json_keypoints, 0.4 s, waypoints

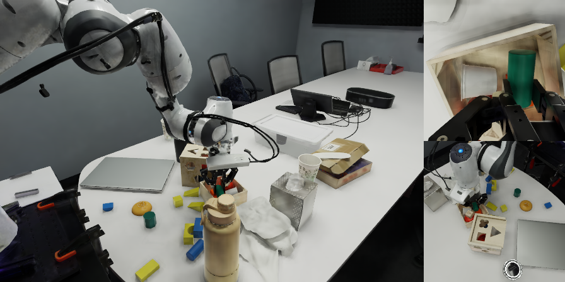R 644 -57 60, -1 0 -100, -88 47 1, 28. Camera 126 -650 646, 57 69 -44, 77 -64 -1
{"arm": {"points": [645.2, -56.6, 180.2, 665.4, -68.3, 60.0, 622.8, -45.4, 60.4]}}

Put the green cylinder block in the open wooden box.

{"arm": {"points": [645.2, -56.6, 180.2, 672.0, -71.9, 60.0, 616.2, -41.8, 60.4]}}
